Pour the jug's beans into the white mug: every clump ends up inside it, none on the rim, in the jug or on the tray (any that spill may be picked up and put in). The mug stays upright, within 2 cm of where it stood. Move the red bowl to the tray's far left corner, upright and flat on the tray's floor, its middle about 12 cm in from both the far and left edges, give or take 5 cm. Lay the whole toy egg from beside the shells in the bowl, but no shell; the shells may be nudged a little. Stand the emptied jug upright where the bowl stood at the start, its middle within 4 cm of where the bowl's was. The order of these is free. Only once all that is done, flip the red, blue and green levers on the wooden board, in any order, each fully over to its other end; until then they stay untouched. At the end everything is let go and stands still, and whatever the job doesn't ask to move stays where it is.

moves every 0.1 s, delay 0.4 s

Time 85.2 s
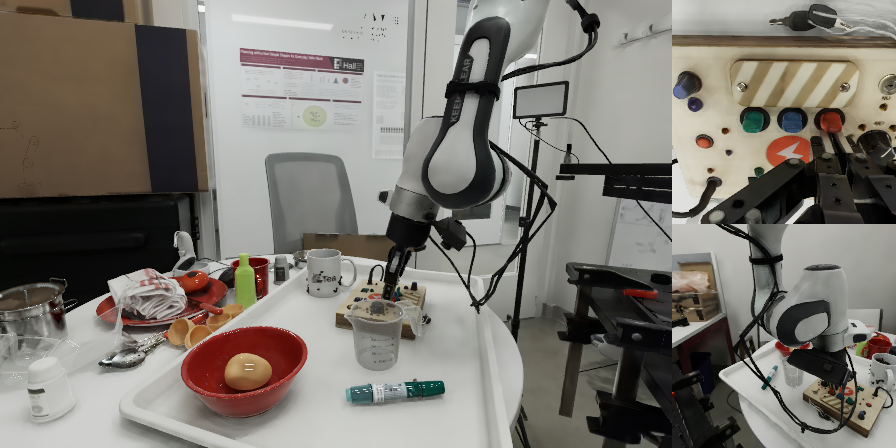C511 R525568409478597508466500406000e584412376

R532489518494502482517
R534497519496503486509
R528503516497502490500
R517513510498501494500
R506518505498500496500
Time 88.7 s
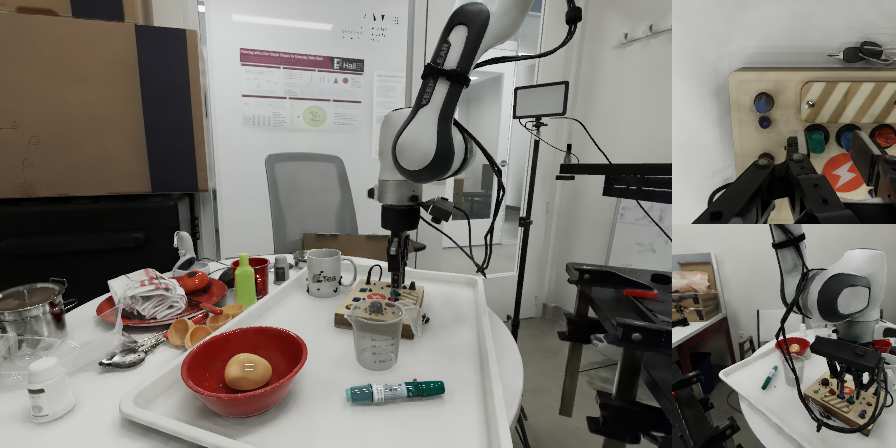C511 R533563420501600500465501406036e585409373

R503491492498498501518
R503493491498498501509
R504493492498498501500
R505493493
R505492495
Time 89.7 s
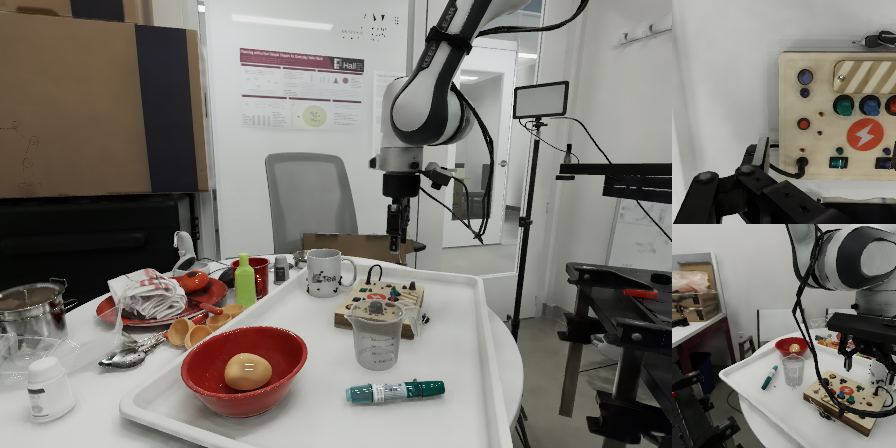C511 R534550428500600500466501406082e592402371

R499502501
R499502502
R499502502
R499502502
R499502502
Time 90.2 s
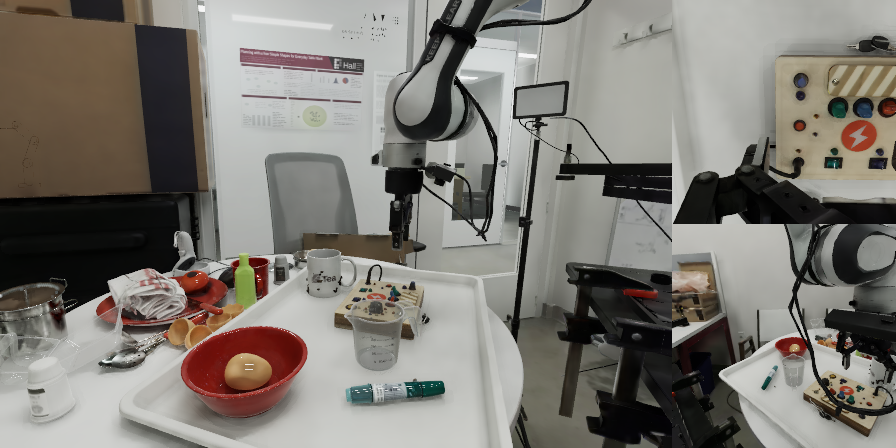C511 R535548427500600500466500406082e593400370

R499502502
R499502502
R499502502
R499502502
R499502502
R499502502
R499502502
R499502502
R499501502
R498501502
R498500502
R499500502
hold
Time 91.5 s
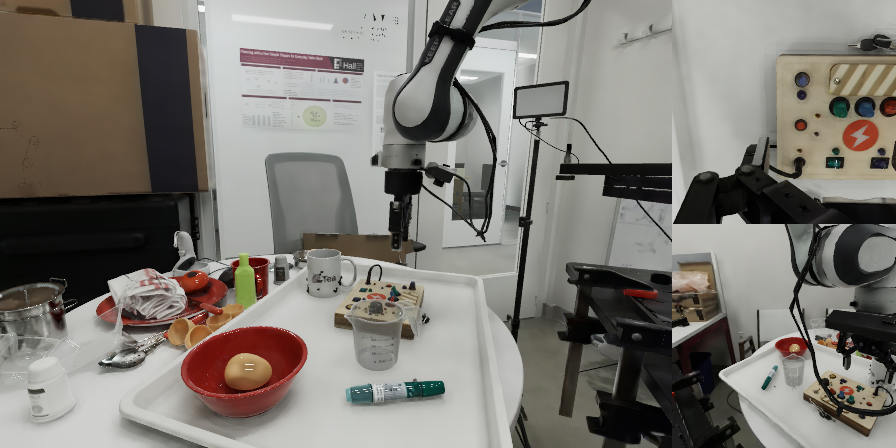C511 R535548427500600500466500406082e593401370

done
